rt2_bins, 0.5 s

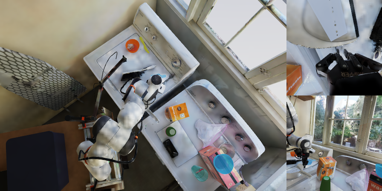R 445 422 29, -5 7 -100, -15 99 8, 23. Camera 320 123 1345, 4 19 -98, 98 -20 1

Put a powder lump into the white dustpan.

0 128 128 128 128 128 128 186
